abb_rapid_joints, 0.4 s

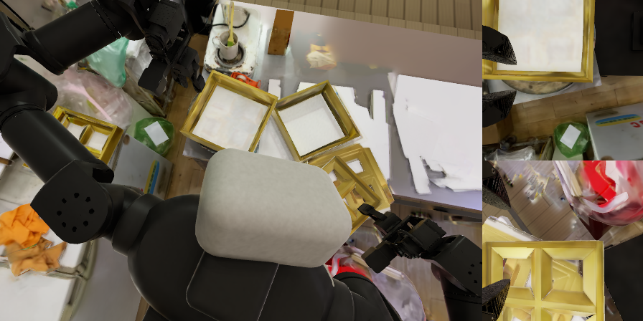R joints 57 -63 -44 -130 41 -43 72, 230 -403 114, 13 -6 -99, 42 91 0, 92. L joints -99 73 -94 -103 -1 -58 -89, 371 313 266, 0 0 -100, 1 100 0, 35. Camera 91 21 911, 19 8 -98, 40 -92 0
T_ROB_R: MoveAbsJ [57.4,-62.9,-44.0,-130.2,41.4,-42.9,72.0], vmax, fine, tool0;
T_ROB_R: g_MoveTo 92.4;
T_ROB_L: MoveAbsJ [-98.9,72.8,-93.7,-103.2,-0.6,-58.0,-89.1], vmax, fine, tool0;
T_ROB_L: g_MoveTo 35.3;

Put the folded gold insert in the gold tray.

T_ROB_R: MoveAbsJ [57.6,-63.1,-44.0,-130.2,41.4,-43.6,71.6], vmax, fine, tool0;
T_ROB_L: g_MoveTo 36.3;
